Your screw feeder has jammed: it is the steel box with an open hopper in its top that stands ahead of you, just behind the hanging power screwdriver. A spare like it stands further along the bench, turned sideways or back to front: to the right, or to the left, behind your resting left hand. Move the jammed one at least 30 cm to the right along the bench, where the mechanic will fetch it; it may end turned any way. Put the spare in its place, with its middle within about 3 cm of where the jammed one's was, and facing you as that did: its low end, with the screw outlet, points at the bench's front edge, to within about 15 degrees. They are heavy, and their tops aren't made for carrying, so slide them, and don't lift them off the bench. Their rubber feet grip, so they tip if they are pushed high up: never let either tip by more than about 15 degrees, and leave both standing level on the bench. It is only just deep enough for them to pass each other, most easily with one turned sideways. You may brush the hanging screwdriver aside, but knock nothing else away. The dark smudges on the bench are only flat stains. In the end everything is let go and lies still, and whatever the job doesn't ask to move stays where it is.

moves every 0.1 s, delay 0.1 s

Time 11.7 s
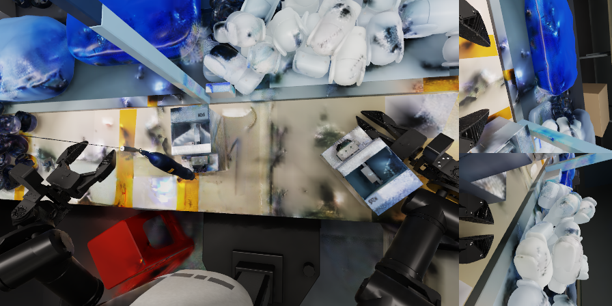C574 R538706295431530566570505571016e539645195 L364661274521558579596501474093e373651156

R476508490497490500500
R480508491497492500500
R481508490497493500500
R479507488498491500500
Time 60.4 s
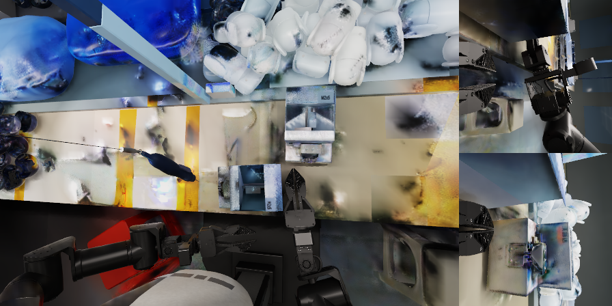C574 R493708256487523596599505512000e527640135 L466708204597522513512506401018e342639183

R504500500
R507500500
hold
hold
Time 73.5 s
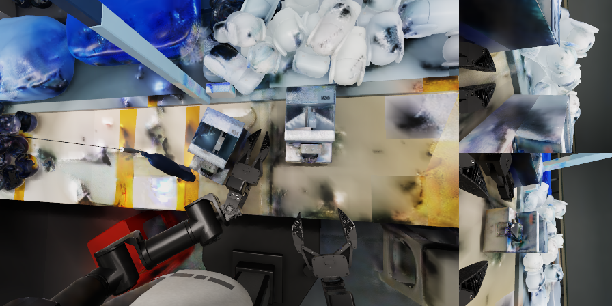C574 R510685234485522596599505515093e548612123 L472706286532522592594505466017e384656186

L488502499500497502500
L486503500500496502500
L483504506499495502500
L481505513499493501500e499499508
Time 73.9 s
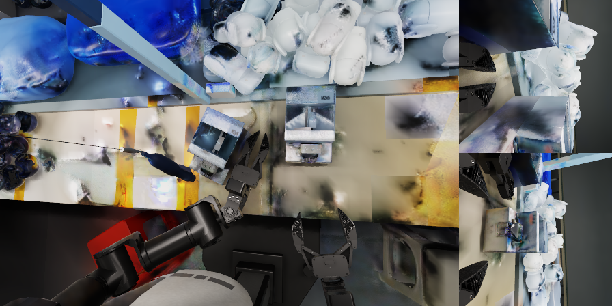C574 R510685234485522596599505515093e548612123 L471706285530522593595505468016e384656186

L477504517500491501500e500499510
L474504519501491503500
L473503518500490502500
L464504525500486502500
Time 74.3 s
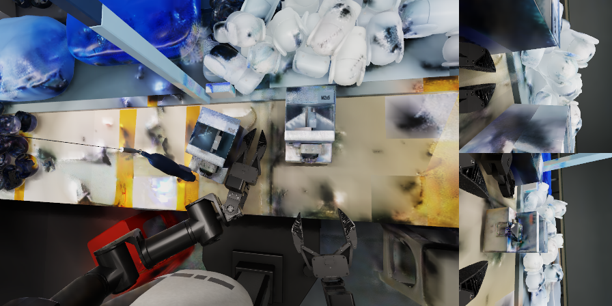C574 R510685234485522596599505515093e548612123 L468706287525522594596505474016e384656188

L462504526500486502500
L468503521500489501500
L469503520500488501500e502498511
L463503522500486501500e503498513
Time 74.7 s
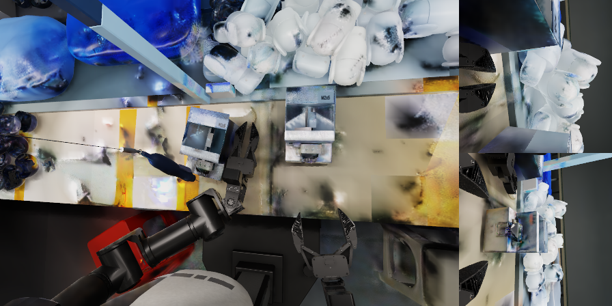C574 R510685234485522596599505515093e548612123 L460706294511523597599504488016e387656189

L461502523500486502500
L470503514500489502500
L473503511500490502500
L473503511500491501500
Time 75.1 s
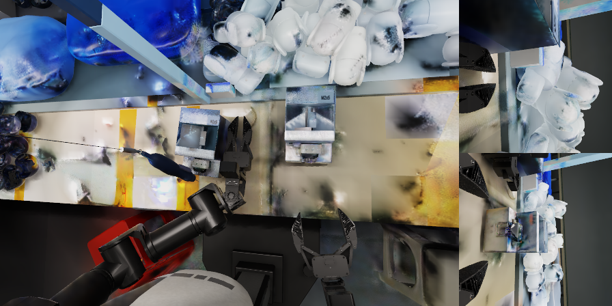C574 R510685234485522596599505515093e548612123 L451706299498522597600505501016e389655192

L477503508499492501500
L478504507499493501500e497498510
L479504506500494501500e496497511
L482504505500496503500
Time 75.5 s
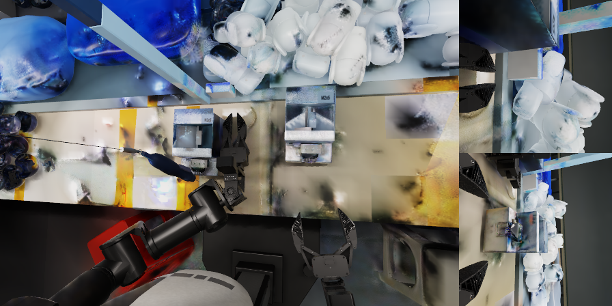C574 R510685234485522596599505515093e548612123 L447706301492522597600504507016e390655194

L483505505499496503500
L481505505499495502500
L480504505500495501500
L480505505500494501500
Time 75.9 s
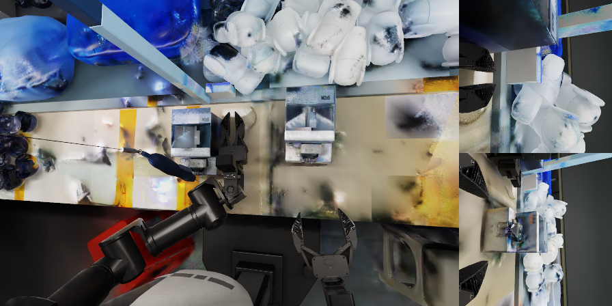C574 R510685234485522596599505515093e548612123 L445706302489522597599505510016e390655195

L482505504499495502500e496498509
L485505502499496502500e495498508
L487504501500498502500
L488505501
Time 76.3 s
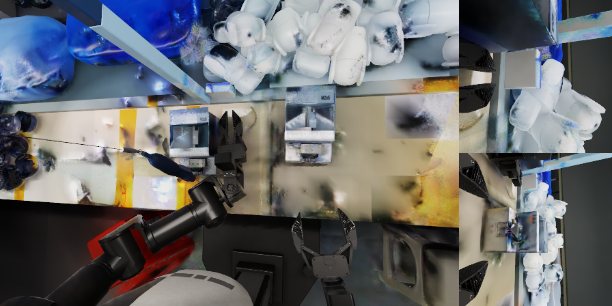C574 R510685234485522596599505515093e548612123 L444706303487522597599505512015e390654197

L488505502499498502500
L500500500500500500500
hold
L500501500
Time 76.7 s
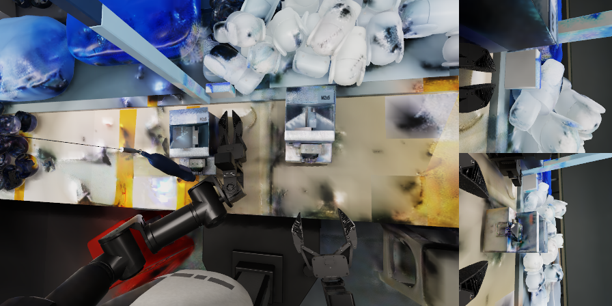C574 R510685234485522596599505515093e548612123 L444706303487522597599505512016e390654197

hold
hold
hold
hold
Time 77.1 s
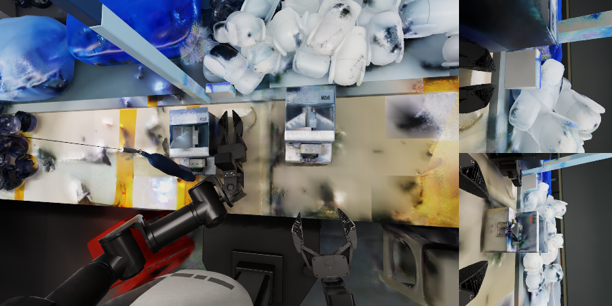C574 R510685234485522596599505515093e548612123 L444706303487522597599505512017e390654197

hold
L508500500500502500540
L518500500500505500540
L526493495500506501540
L529487490500506501540
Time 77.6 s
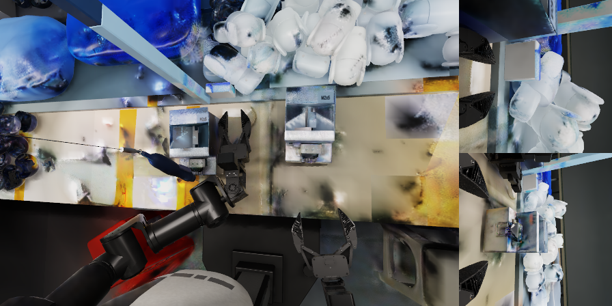C574 R510685234485522596599505515093e548612123 L449705303491522597600506508054e391654198

L523488492500505499538
L524479489500506499527
L528469485500508500514
L534458485501510499505
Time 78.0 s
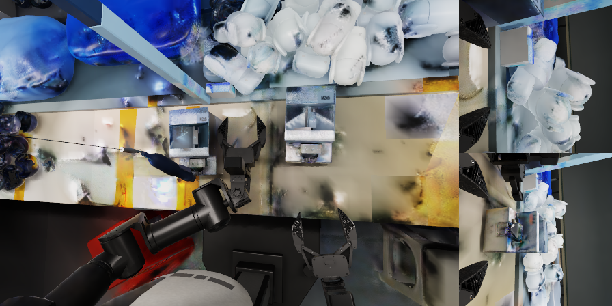C574 R510685234485522596599505515093e548612123 L459697299499523597600506499092e388654199

L532456488500511499500
L529454492500512499500e481494514
L526451495501513498500
L523450499501514499500
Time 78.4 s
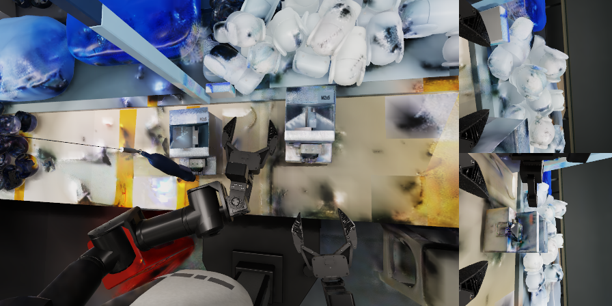C574 R510685234485522596599505515093e548612123 L470680296515523596598506484093e381652203

L522450501501514499500
L521449508501513499500
L520450512501513499500
L512467509502508499500e497494510
